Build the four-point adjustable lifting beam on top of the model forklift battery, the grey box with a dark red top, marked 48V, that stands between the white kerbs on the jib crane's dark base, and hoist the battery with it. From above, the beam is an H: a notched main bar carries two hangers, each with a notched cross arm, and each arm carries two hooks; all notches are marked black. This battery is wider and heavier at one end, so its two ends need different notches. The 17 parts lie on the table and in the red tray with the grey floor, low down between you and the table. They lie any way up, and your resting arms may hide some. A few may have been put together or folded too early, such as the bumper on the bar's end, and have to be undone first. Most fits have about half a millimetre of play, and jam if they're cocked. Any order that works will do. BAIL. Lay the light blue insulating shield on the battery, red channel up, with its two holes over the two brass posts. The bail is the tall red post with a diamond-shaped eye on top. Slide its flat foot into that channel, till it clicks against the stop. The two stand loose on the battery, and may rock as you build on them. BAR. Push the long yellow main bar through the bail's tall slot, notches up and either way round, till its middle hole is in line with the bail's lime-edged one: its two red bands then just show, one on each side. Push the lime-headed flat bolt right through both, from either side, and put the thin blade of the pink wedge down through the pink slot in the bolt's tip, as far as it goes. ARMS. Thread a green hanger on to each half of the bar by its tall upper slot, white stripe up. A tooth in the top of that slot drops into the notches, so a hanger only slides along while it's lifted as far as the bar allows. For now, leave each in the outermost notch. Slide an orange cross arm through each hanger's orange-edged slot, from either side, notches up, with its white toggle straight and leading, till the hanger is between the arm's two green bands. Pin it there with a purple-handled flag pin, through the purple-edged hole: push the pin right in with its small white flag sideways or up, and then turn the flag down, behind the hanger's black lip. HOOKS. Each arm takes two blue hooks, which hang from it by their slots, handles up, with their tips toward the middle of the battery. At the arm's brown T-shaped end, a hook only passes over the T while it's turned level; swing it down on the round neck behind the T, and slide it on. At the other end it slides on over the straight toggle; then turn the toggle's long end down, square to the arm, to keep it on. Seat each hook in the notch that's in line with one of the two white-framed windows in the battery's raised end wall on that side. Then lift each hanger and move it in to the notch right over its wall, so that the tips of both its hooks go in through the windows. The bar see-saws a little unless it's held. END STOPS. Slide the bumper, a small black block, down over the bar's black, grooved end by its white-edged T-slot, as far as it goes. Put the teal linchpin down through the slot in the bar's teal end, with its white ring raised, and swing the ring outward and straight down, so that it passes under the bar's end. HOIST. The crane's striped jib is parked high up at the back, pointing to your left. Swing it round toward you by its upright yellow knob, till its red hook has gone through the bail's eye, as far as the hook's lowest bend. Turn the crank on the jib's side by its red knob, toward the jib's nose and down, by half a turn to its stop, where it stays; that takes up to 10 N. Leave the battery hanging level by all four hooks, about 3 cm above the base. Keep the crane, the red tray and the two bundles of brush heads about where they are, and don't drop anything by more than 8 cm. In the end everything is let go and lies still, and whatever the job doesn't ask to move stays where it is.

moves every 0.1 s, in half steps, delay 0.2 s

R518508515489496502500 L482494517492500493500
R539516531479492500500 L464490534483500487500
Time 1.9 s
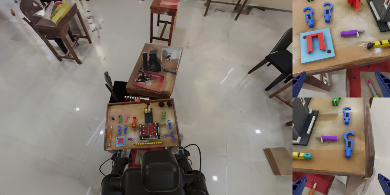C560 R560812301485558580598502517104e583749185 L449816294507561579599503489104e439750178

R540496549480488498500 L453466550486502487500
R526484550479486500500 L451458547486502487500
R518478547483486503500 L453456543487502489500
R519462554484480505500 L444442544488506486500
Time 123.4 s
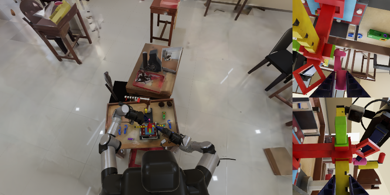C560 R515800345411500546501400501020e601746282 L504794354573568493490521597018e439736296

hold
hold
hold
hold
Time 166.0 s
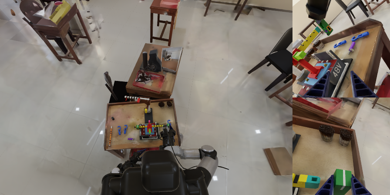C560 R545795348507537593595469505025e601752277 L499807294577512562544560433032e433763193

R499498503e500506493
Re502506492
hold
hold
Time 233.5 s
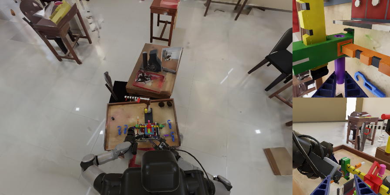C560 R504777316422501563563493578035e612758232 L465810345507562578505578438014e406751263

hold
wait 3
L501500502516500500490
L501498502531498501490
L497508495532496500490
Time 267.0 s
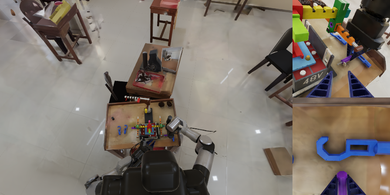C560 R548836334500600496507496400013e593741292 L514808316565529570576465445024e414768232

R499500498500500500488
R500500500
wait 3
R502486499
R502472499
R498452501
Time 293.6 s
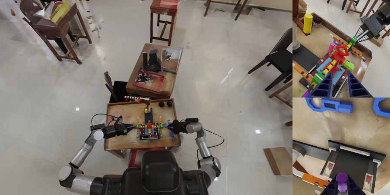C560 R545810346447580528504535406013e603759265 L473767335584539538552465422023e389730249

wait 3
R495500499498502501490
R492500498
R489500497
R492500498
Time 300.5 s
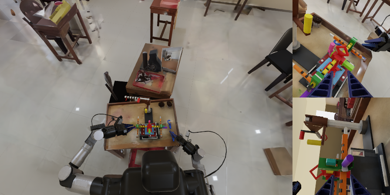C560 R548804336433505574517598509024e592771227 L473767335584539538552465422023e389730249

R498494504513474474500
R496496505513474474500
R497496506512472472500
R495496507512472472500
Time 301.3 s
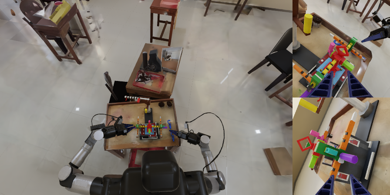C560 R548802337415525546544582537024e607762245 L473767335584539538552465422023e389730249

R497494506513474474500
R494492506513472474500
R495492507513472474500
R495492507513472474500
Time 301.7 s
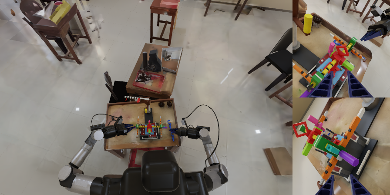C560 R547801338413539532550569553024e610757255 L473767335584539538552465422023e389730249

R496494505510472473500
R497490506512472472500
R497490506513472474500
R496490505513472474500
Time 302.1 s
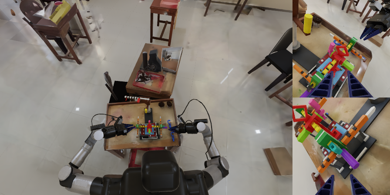C560 R546800339417553518550554568024e611751265 L473767335584539538552465422023e389730249

R498490504512472472500
R498488504512472472500
R496488505513472474500
R496490505511472475500
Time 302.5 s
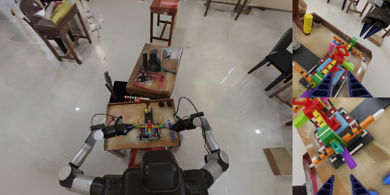C560 R546798340427568508544538581024e611745273 L473767335584539538552465422023e389730249

R498490504511472475500
R498490504512472472500
R498492504512472472500
R496492505513472474500
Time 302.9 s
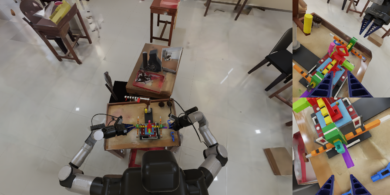C560 R546796341440580501533524591024e608740281 L473767335584539538552465422023e389730249

R495494503513472474500
R493496504510470473500
R491498505510470473500
R493504504510480481500
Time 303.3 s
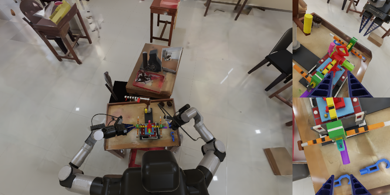C560 R546795342457590498518510598024e605735287 L473767335584539538552465422023e389730249

R492508502506486487500
R495510503503488489500
R493508504503488489500
R496508505504490491500e491484512
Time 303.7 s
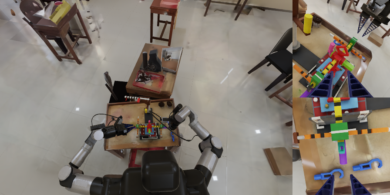C560 R545796343469595499506503600024e600733291 L473767335584539538552465422023e389730249

R497504502503494494500e498486508
hold
hold
hold
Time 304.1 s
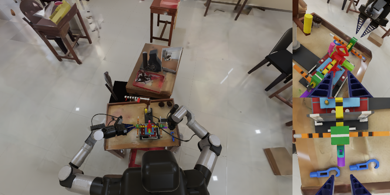C560 R544797344474597499500501600024e598731293 L473767335584539538552465422023e389730249

hold
R496520498499498503500
R492536498500500504500
R495538496
R496530498501500502500
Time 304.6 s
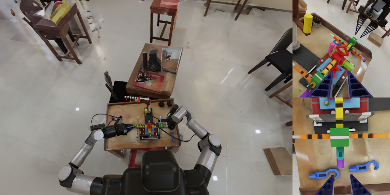C560 R543799344473596500500500600024e598732293 L473767335584539538552465422023e389730249

R496526500
R495524499
R495518499499500503500
R496514498
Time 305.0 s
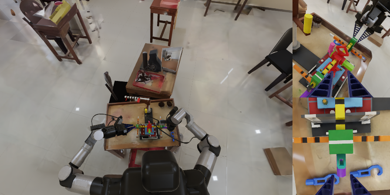C560 R542805344472596500500500600024e598735292 L473767335584539538552465422023e389730249

R499514498
R497514499
R497514499
R497512499
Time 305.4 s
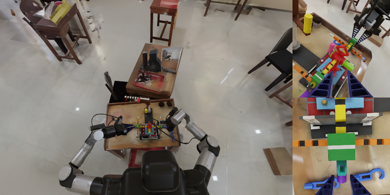C560 R541808344471596500500500600024e597737292 L473767335584539538552465422023e389730249

R497510499
R500506500500500500476
R500502500500500500476
R502502499500500500488
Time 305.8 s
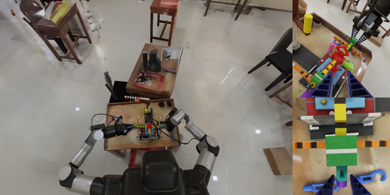C560 R541810344471596500500500600019e597737292 L473767335584539538552465422023e389730249

R502502499500500500488
R500502500500500500488
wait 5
R502500499497500499490
hold
hold
hold
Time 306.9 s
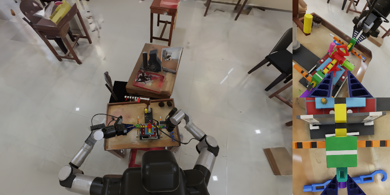C560 R541810344472596500500500600013e597738292 L473767335584539538552465422023e389730249

hold
R498500501514500501490
R498500501531502501490
R500502496535500501490
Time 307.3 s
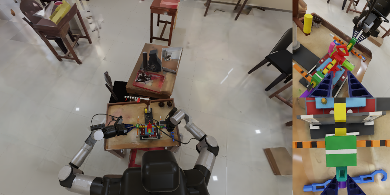C560 R541810344472596502500498600013e598738291 L473767335584539538552465422023e389730249

R497500495533498502490
R497500495533498502490
R497500495534498499490
R497502495534500499490
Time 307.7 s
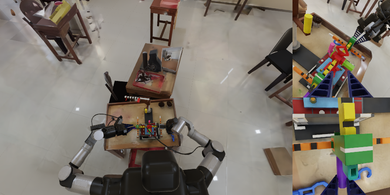C560 R541810345471592526501474596013e606740283 L473767335584539538552465422023e389730249

R497502495533500502490
R499502494533498502490
R499502494533498502490
R498504492531500501490
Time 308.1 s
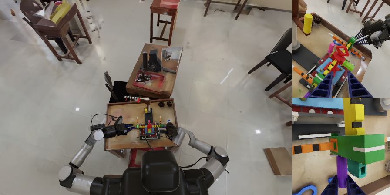C560 R541809346472583549501449586013e611744274 L473767335584539538552465422023e389730249

R498504492531500501490
R498504492533500502490
R500506493533500502490
R499508491517500502490
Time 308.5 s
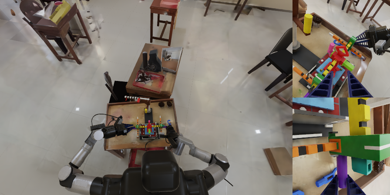C560 R541808346472567568501429570013e613750263 L473767335584539538552465422023e389730249

R501508495
hold
hold
hold
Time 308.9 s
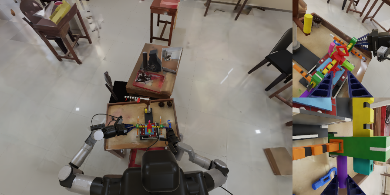C560 R541809345471559575501422562013e612755255 L473767335584539538552465422023e389730249

hold
hold
R501498502514502501490
R501498502530502499490
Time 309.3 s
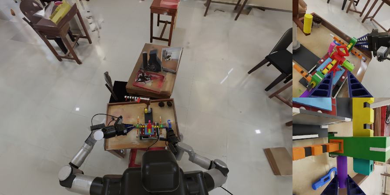C560 R541809345471559575501422562013e612756254 L473767335584539538552465422023e389730249

R502510492532502500490
R504508495532502500490
R506508494531502501490
R507508496532502500490
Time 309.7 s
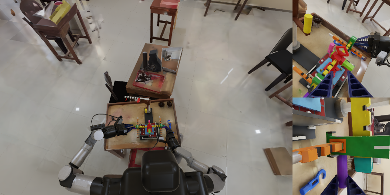C560 R540807346471541587502410543013e607762245 L473767335584539538552465422023e389730249

R507510496532502500490
R507512496532502500490
R507510496533502497490
R502508496536502498490
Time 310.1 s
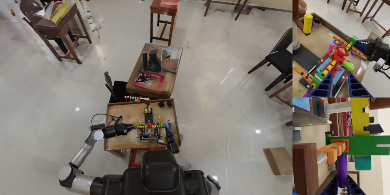C560 R540807346472517594504402519013e598769233 L473767335584539538552465422023e389730249

R496506498520500498490
R497508499
hold
hold
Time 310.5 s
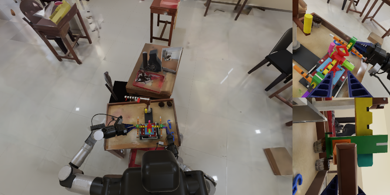C560 R541808346473500596503400501013e594771236 L473767335584539538552465422023e389730249

hold
hold
R500500500500500500514
R500500500500500500512
R500500500500500500510
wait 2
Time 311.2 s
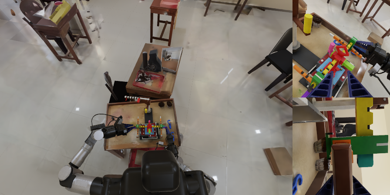C560 R541808346473500596503400501024e594771236 L473767335584539538552465422023e389730249

hold
R504500486
R507500473
R511502455
R513500446
R513506467492506514517
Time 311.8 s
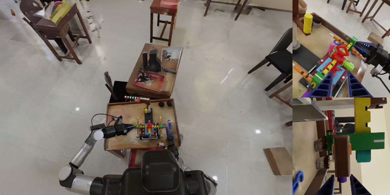C560 R542808342473500596503400501024e595770234 L473767335584539538552465422023e389730249

R509512492485512527517
R507510505484514532509
R510512506484514532500
R513512506484514532500
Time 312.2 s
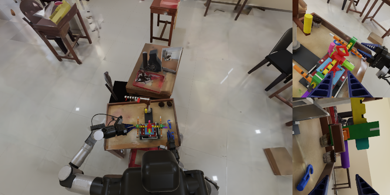C560 R545810337478504597515401507040e596769230 L473767335584539538552465422023e389730249

R510512506484512532500
R510510506484512532500
R510510506484514532500
R511510507484514532500e483504482
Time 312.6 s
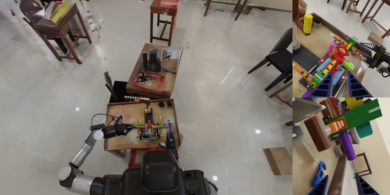C560 R547813338486512598539409517041e594770228 L473767335584539538552465422023e389730249

R510510506484514532500
R515510505484516532500
R513510506484514532500
R511510507486514531500
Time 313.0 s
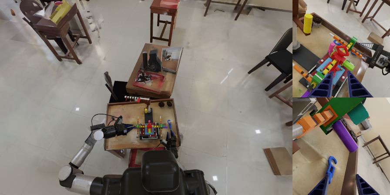C560 R549816339492522597561424522041e591771225 L473767335584539538552465422023e389730249

R511510507486514531500
R510510506484514532500
R511508507485514530500
R512506509485514530500
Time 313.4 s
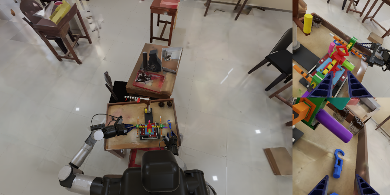C560 R551820340495532594579444523041e590771225 L473767335584539538552465422023e389730249

R512506509486512531500
R513506511486512531500
R512508509486514531500
R510504510488514528500
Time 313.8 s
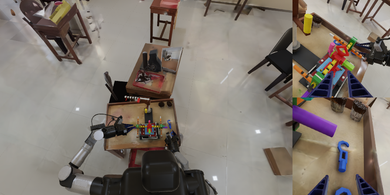C560 R553823341495543590592467521041e592771227 L473767335584539538552465422023e389730249

R509504508488512523500
R509502508490508519500
R509502508492508518500
R508504507490510519500
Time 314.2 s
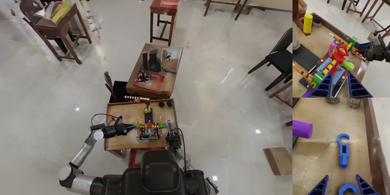C560 R555825342494551586598487515041e595770231 L473767335584539538552465422023e389730249

R508504507490510519500
R507498508495506512500
R505496504
hold
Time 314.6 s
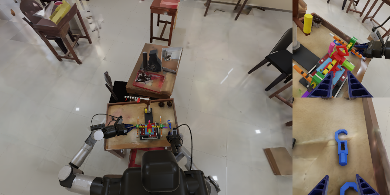C560 R556827343492556582600501509041e597769233 L473767335584539538552465422023e389730249

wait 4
R501510513502500499500
R499522526503500498500
R499528531
R499524526
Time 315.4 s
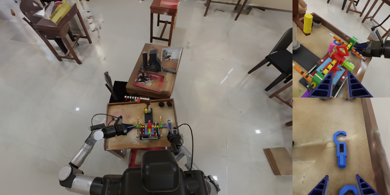C560 R556828345492556583600502509041e597769234 L473767335584539538552465422023e389730249

R499518522502500499500
R498510513
R499510510
R498510513
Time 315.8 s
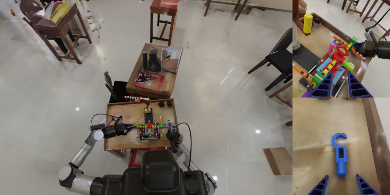C560 R556832349492555583600501509041e594771238 L473767335584539538552465422023e389730249

R498508513
R499508510
R500504507
R500506507
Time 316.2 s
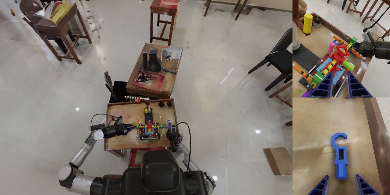C560 R556834351492555583600501509041e593772239 L473767335584539538552465422023e389730249

R499506510
R499506510
R499502505501500502460
R499500503501500502460
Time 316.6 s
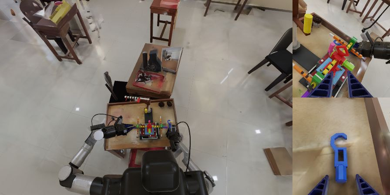C560 R556835352492555583600501508041e592772240 L473767335584539538552465422023e389730249

R500500500500500500474
R500502500499500498487
R500502500499500498487
R500502500500500500487
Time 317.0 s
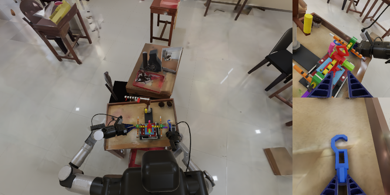C560 R556835353492554584600502509014e592772241 L473767335584539538552465422023e389730249

hold
hold
hold
hold
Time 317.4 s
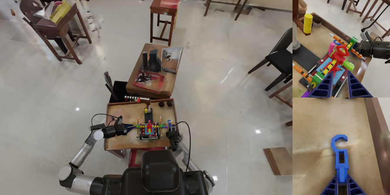C560 R556835353492554584600501509014e592772241 L473767335584539538552465422023e389730249

R499486498
R499472498
R498450501
R497440502
R497458502
R495482503
